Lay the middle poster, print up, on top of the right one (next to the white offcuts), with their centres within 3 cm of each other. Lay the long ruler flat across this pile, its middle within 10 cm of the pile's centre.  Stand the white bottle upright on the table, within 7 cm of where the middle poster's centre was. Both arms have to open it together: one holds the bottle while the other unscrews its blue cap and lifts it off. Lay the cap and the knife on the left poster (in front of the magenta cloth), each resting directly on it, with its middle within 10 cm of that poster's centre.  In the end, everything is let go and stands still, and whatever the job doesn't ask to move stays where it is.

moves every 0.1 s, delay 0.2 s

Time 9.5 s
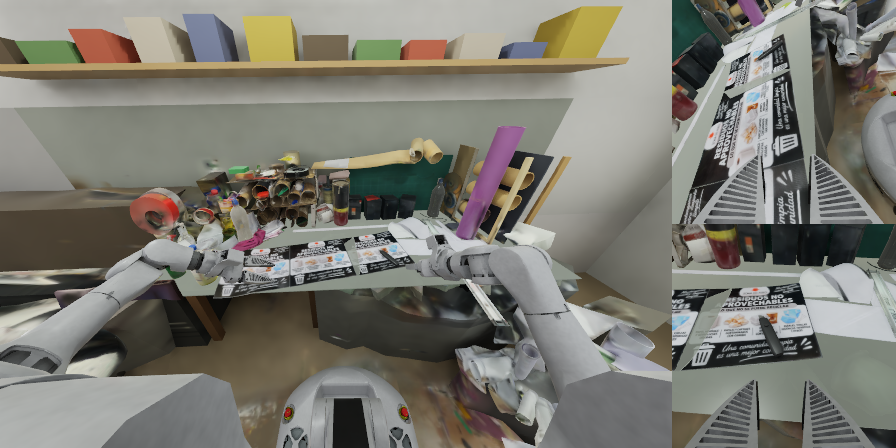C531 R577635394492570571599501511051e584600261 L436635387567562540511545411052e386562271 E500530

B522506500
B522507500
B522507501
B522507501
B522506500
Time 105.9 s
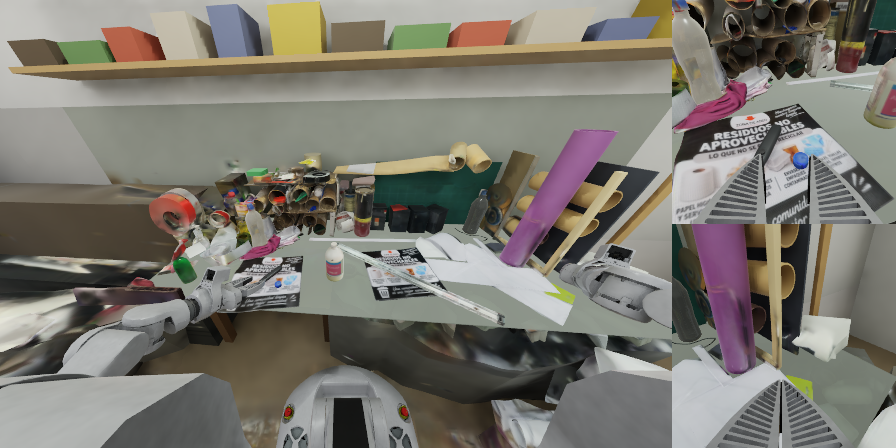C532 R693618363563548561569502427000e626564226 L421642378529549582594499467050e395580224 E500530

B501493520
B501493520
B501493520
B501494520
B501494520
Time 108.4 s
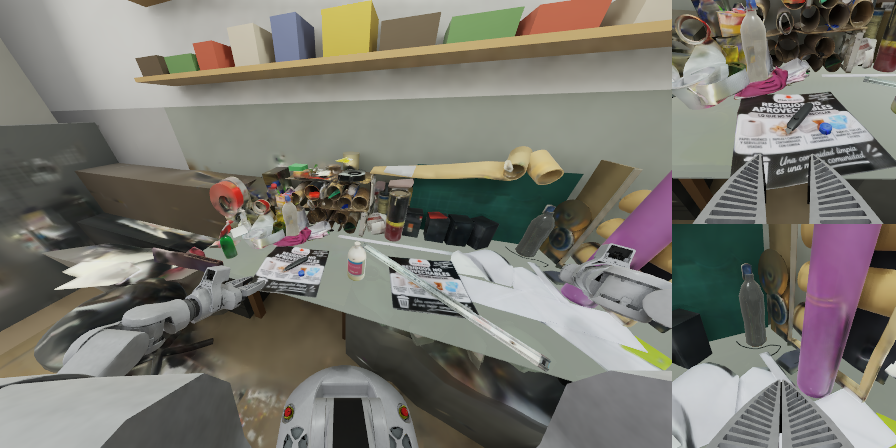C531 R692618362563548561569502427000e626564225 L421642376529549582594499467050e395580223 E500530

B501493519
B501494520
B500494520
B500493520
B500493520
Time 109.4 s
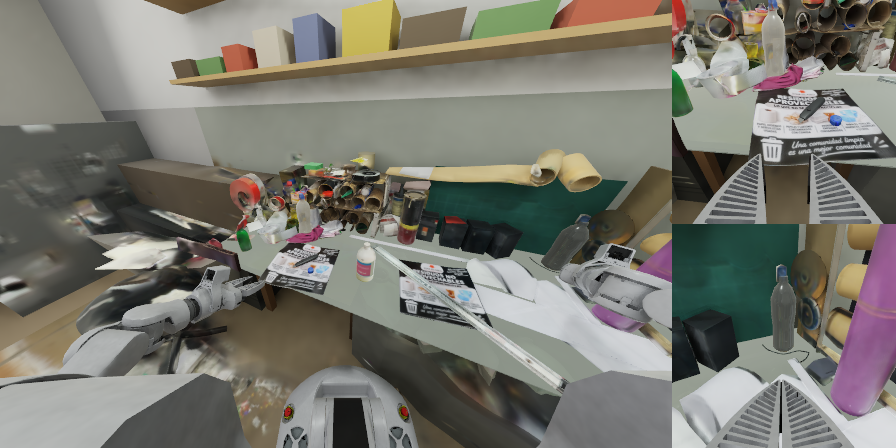C531 R693618364563548561569502427000e627564228 L422642379529549582594499467050e395580225 E500530

B500493520
B500493520
B500493520
B500493520
B500493520
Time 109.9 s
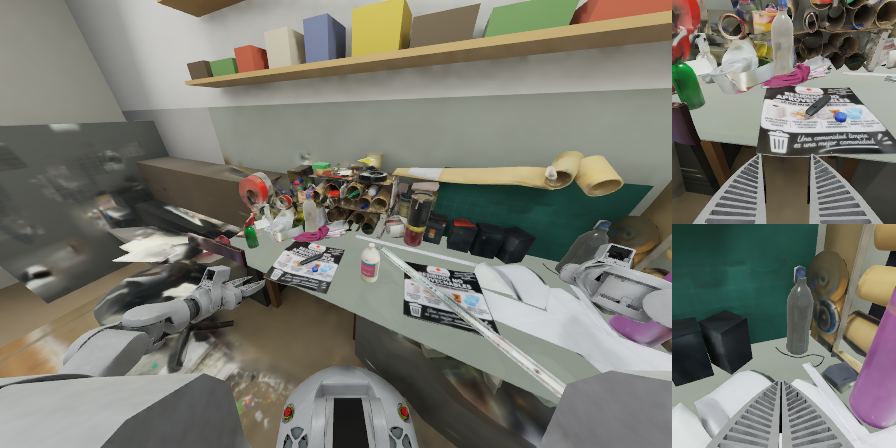C530 R696615364563548561569502428000e631561227 L424639376528549582595499468050e400577222 E500530

B500493519
B500493520
B500493520
B500493520
B500493520
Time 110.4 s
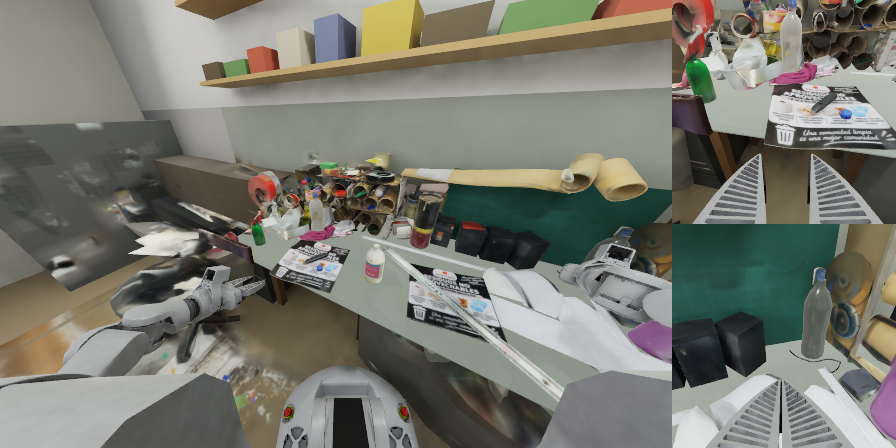C531 R692618363563548561569502427000e625564227 L420642378529549582594499467050e394580224 E500530

B500493519
B500493519
B500493519
B500493520
B500493520
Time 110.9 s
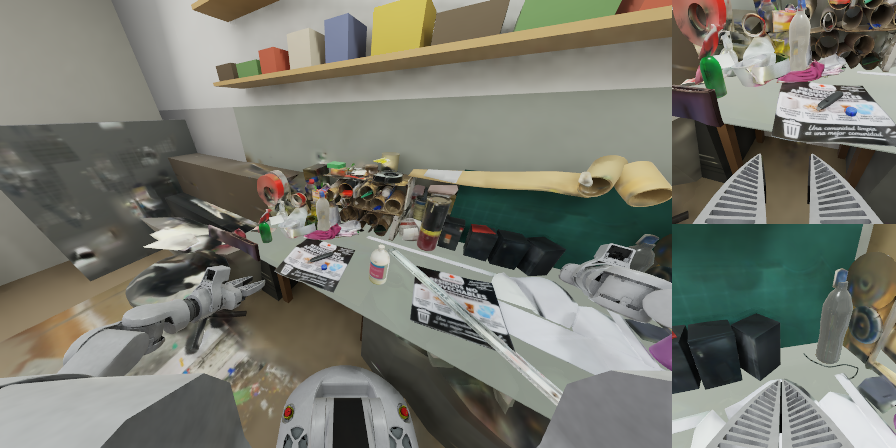C531 R694616363563548561569502427000e627562227 L422640378529549582594499467050e396579225 E500530

B500493520
B500493520
B500493520
B500493519
B500493519
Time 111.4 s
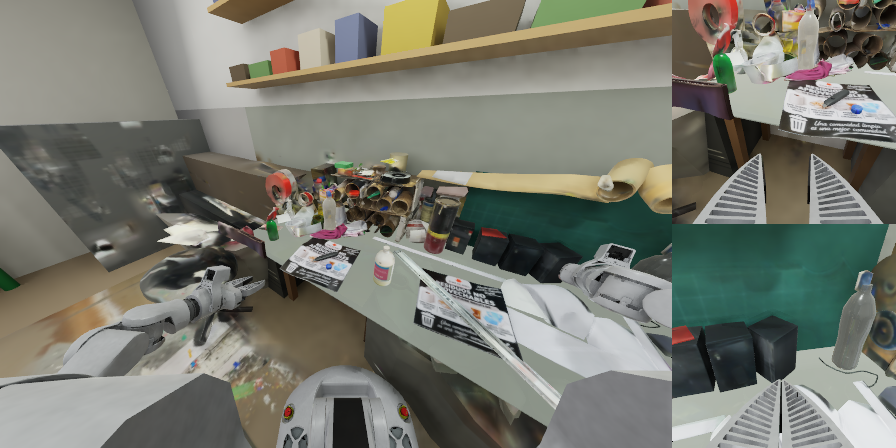C531 R697617362563548561569502428000e631563226 L425641376528549582595499468050e400579222 E500530

B500493519
B500494514
B500495509
hold
hold
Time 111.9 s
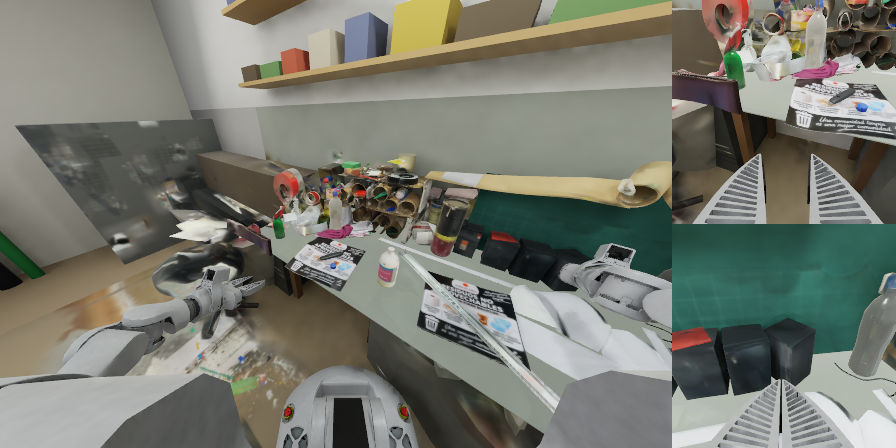C531 R691620362563548561569502427000e624566226 L420644377529549582594499467050e393582224 E500530

hold
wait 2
R503504503
R507507507
R509506510
R509504511
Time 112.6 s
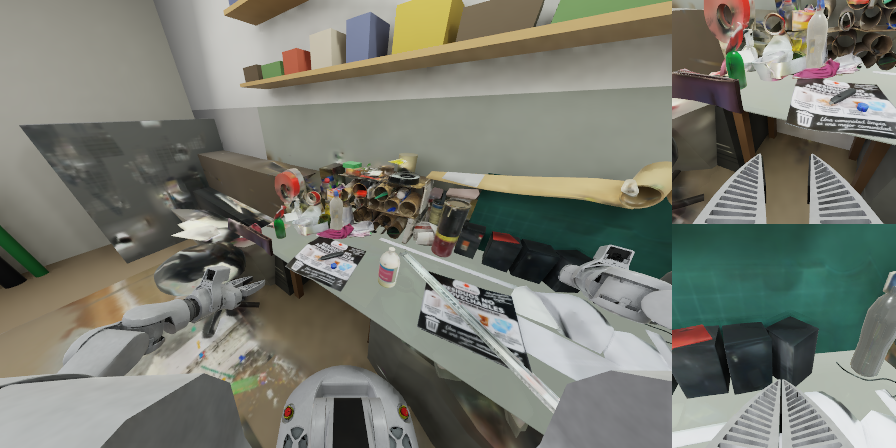C531 R692622362563549560568501427000e624566226 L420644377529549582594499467050e393582224 E500530

R509504511
R509503512
R509503512e498509512
R508501511e497511510
R508502510
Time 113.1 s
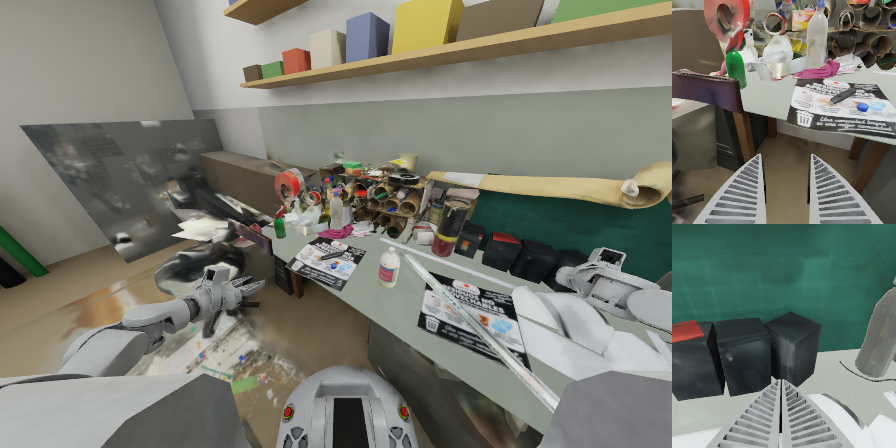C531 R696627366563549560568501427000e625567232 L420644377529549582594499467050e393582224 E500530

R508505510
R509504511
R510501513
R510501513e495512513
R510501512e494514513
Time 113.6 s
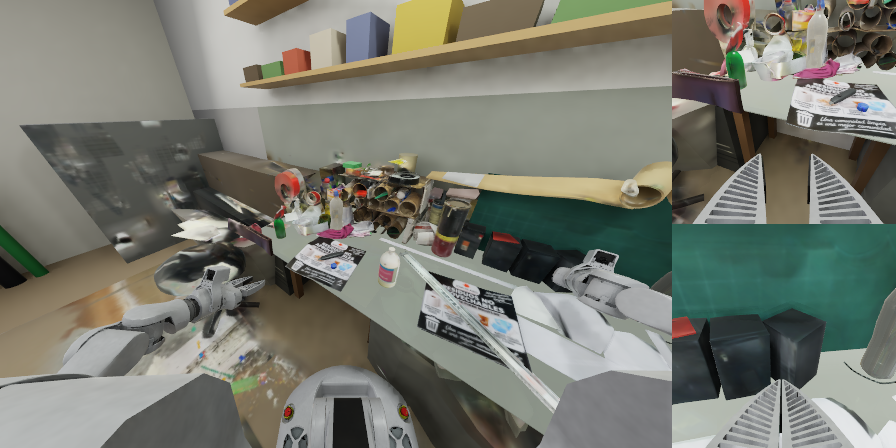C531 R700632369563549560569501427000e624570237 L420644377529549582594499467050e393582224 E500530

R508506511
R507504509
R508502510
R508505510
R509505511
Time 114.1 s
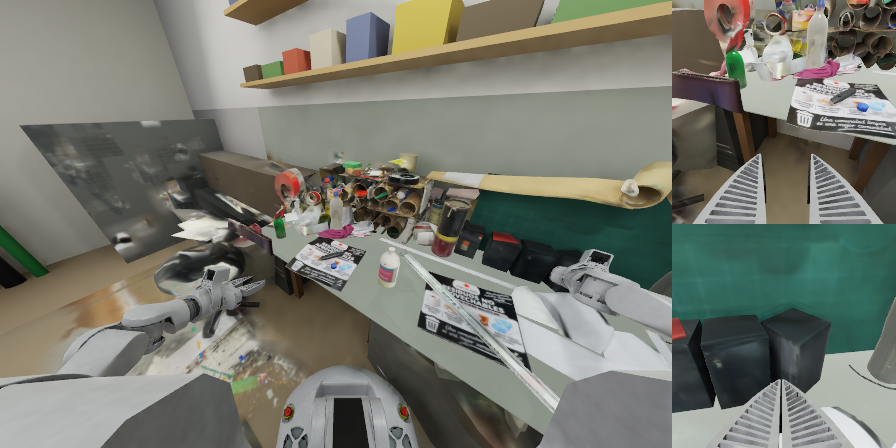C531 R704635374563549560568501427000e622575242 L420644377529549582594499467050e393582224 E500530

R509504511
R509504511
R508505511
R508505511
R507504510
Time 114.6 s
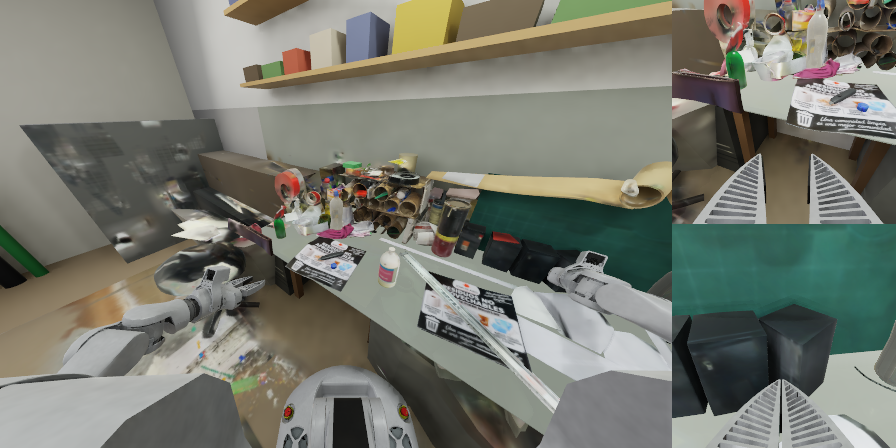C531 R708640378563548560568501427000e620578249 L420644377529549582594499467050e393582224 E500530

R508504510
R508504511
R509504512
R507503510
R507502510
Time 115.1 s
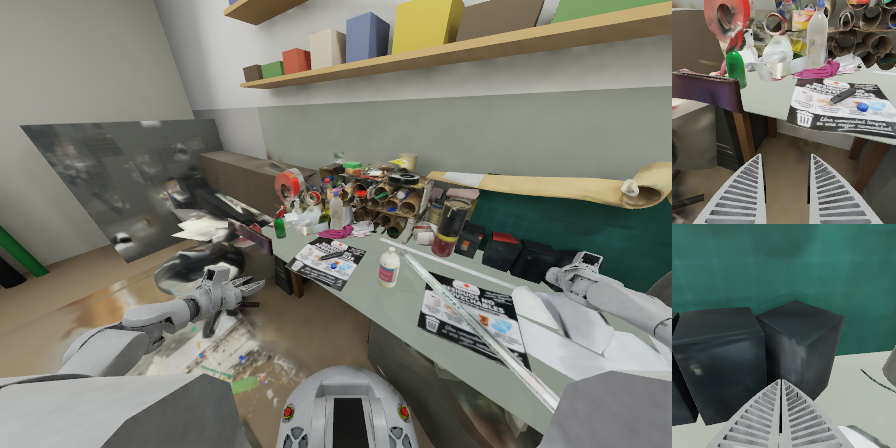C531 R713643382563548560568501427000e617581257 L420644377529549582594499467050e393582224 E500530

R508504511
R506501509
R506501509
R508504510
R506502509
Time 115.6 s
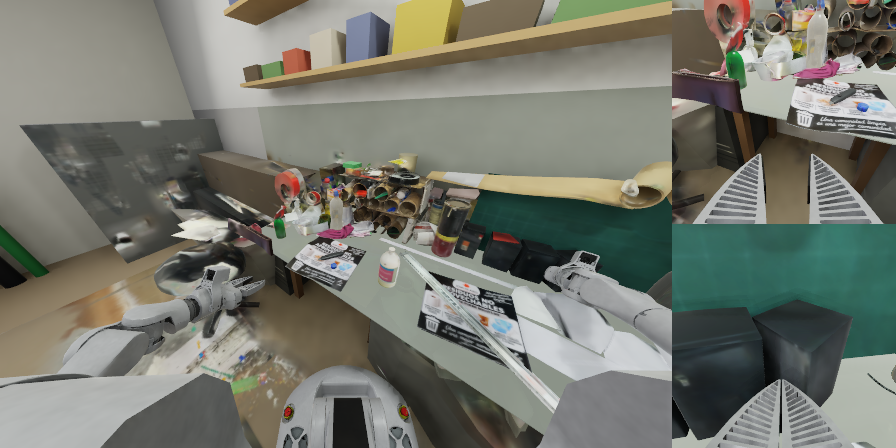C531 R717646385563548560568502427000e614582265 L420644377529549582594499467050e393582224 E500530

R504497503
R504498497
R505499494
R505499493
R506498492
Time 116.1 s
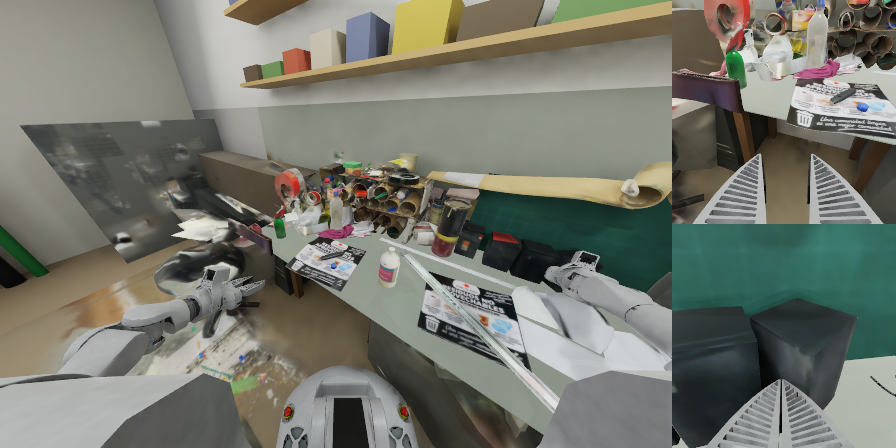C531 R719647386563548560568502427000e613583269 L420644377529549582594499467050e393582224 E500530

R506498493
R506497493
R506497493
R505498493
R505498493
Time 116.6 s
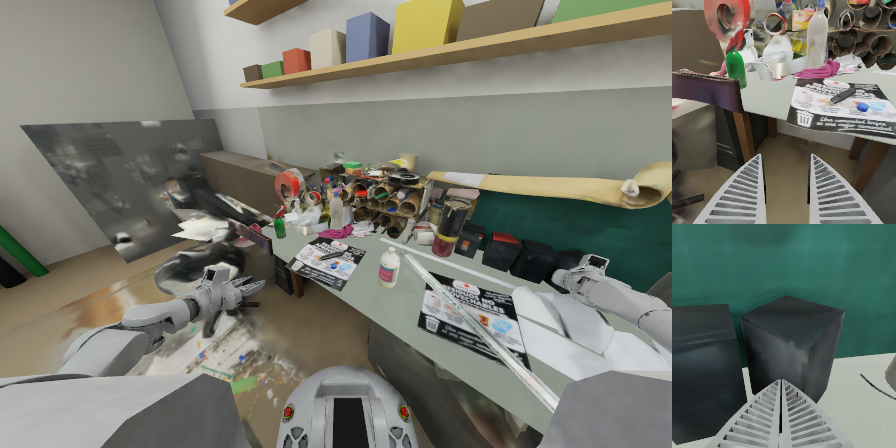C531 R722647382563549560568502427000e614582267 L420644377529549582594499467050e393582224 E500530

R506497493
R506497494
R505497494
R506497493
R506498493
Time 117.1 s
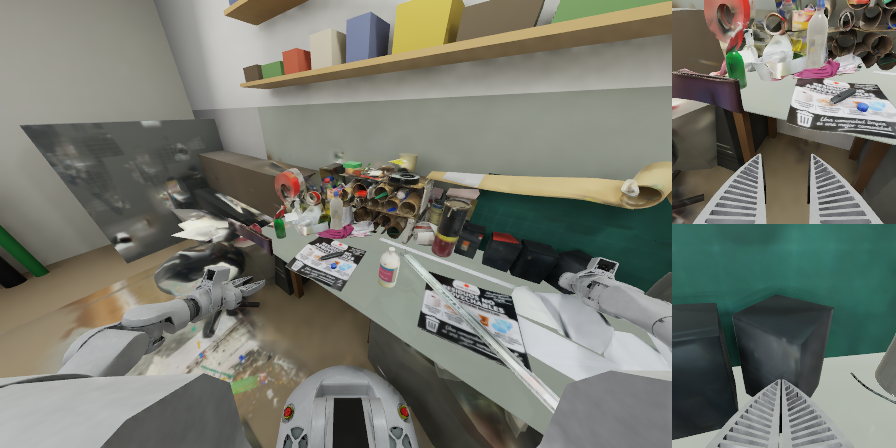C531 R724647379563549560568502427000e615582264 L420644377529549582594499467050e393582224 E500530

R506498493
R499496493
R492494494
R491496495
R489493492
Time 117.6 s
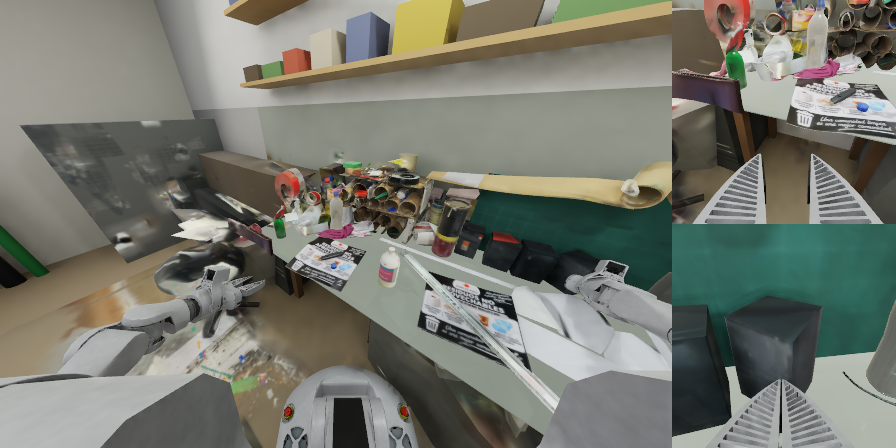C531 R725646376563548561568502427000e617581259 L420644377529549582594499467050e393582224 E500530

R485486490
R479481486
R476479483
R474479481e508484463
R473482480498499499500e504488465
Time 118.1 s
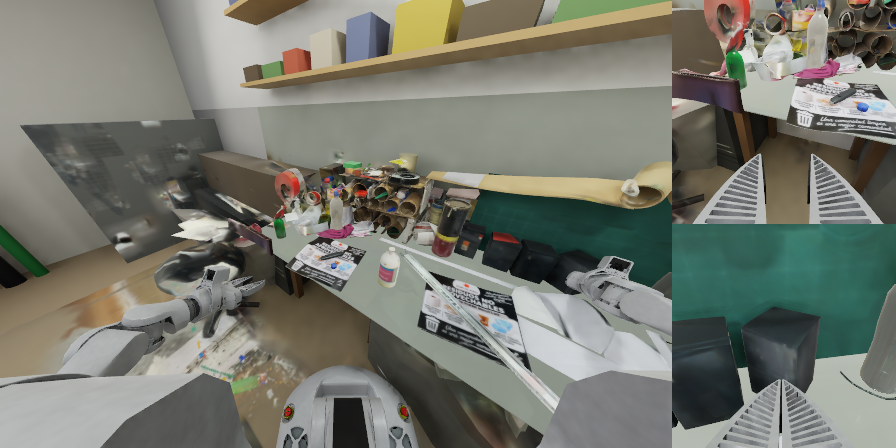C531 R717637372564547561568504426000e621576246 L420644377529549582594499467050e393582224 E500530

R471488477497499500500
R472488477497499500500
R482497484497499500500
R492507491
R499503498
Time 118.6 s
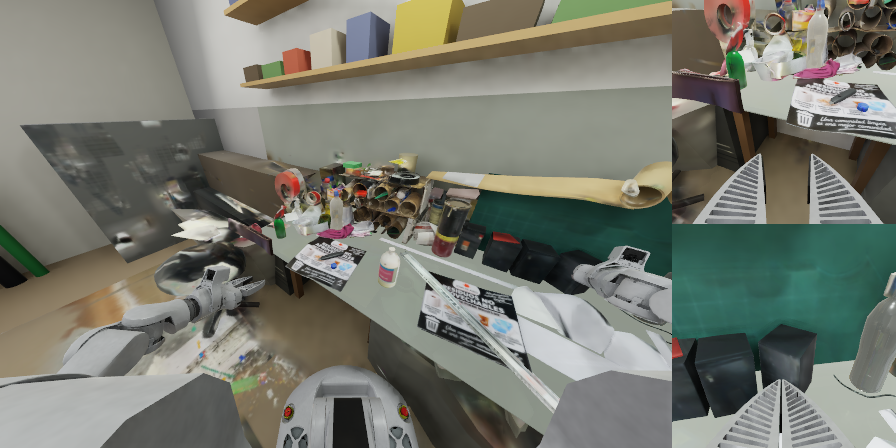C531 R706624364564547561568503427000e624569231 L420644377529549582594499467050e393582224 E500530

hold
hold
R490489491500500500540
R480479482500500500540
R475482474499500500540
R475484472498500500540
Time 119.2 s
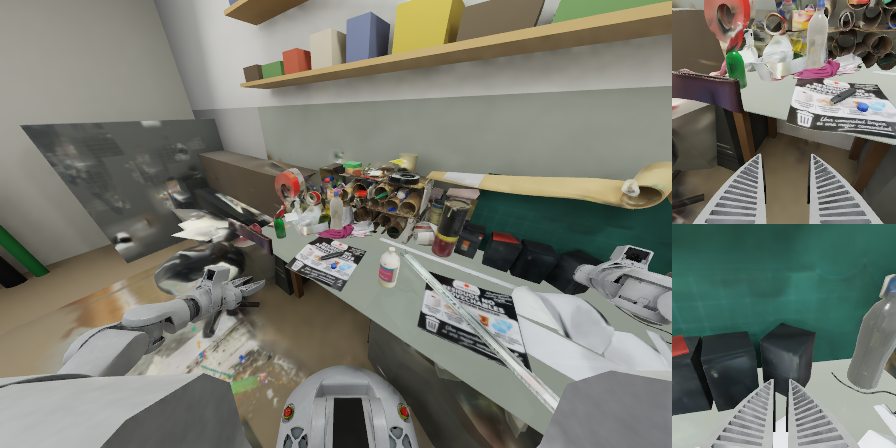C532 R704618362563547562569502428024e627566227 L421642375528549582595499468050e396580221 E500530

R485493483498500500535
R494503493498500501517
R499502498500500501505
hold
hold
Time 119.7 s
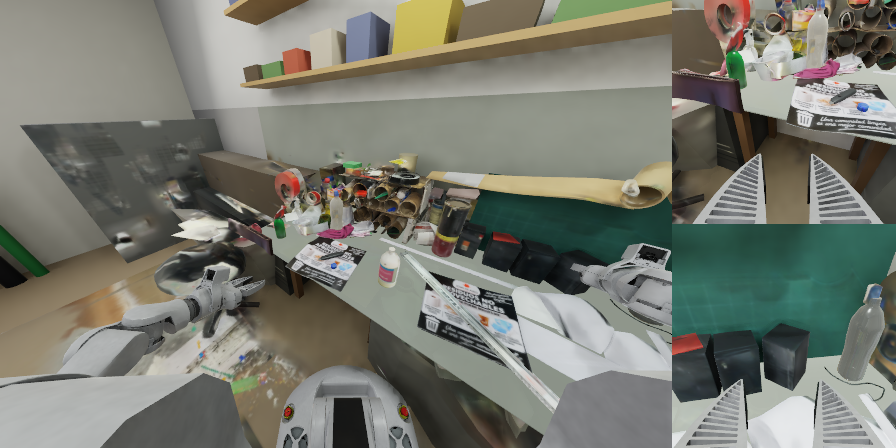C532 R697612354563548561569501428078e625564218 L421642375528549582595499468050e396580221 E500530

R499499501
R499498501
hold
hold
hold
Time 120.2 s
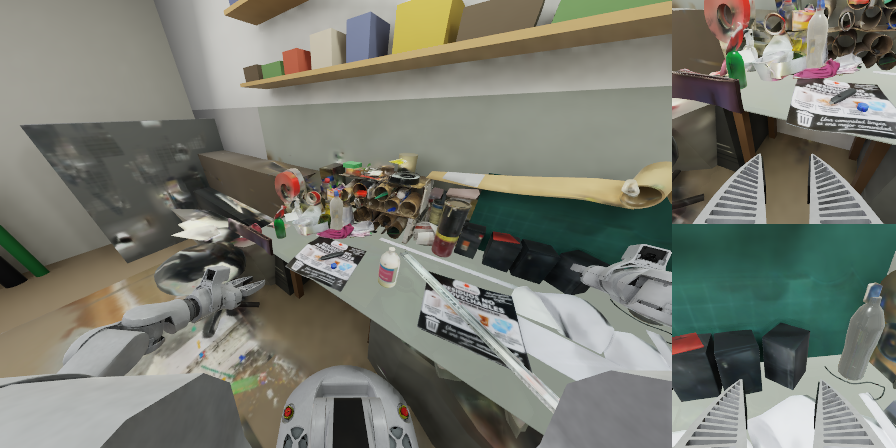C532 R697612354563548561569502428079e625565218 L421642375528549582595499468050e396580221 E500530

hold
hold
hold
hold
hold
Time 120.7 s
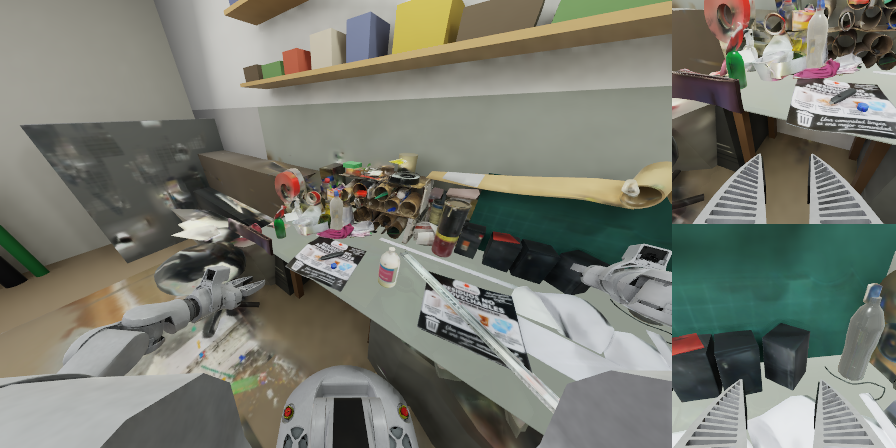C532 R697612354563548561569502428079e625565218 L421642375528549582595499468050e396580221 E500530

hold
hold
hold
hold
hold
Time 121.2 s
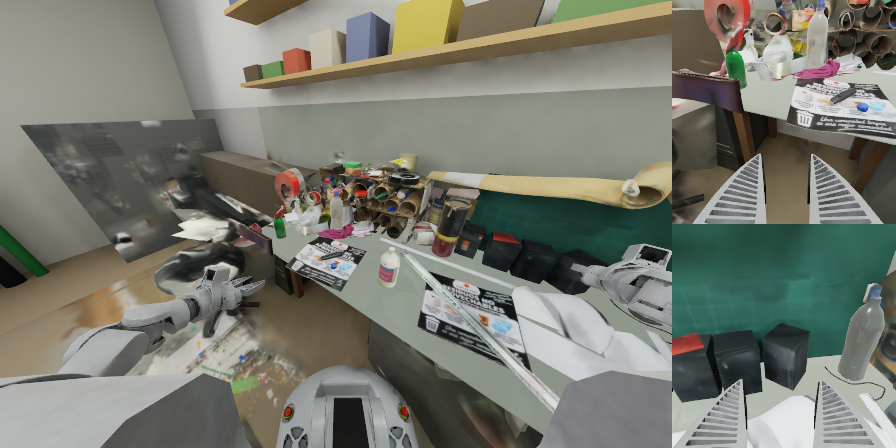C532 R697612354563548561569502428079e625565218 L421642375528549582595499468050e396580221 E500530

hold
hold
hold
hold
hold
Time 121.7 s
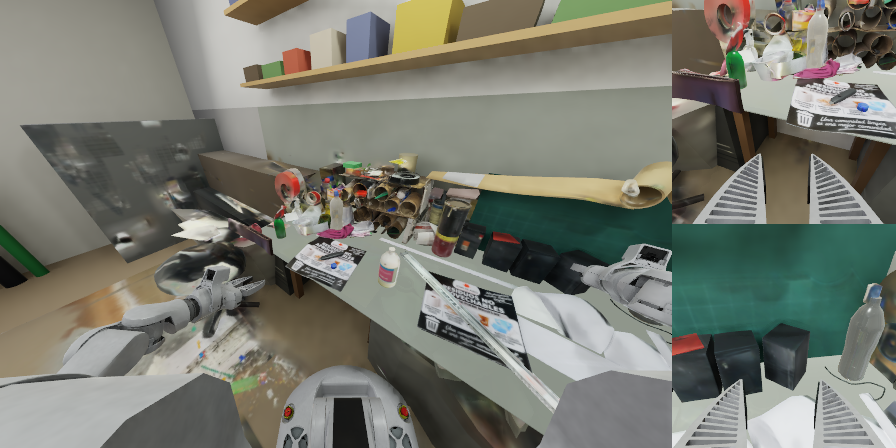C532 R697612354563548561569502428079e625565218 L421642375528549582595499468050e396580221 E500530

done
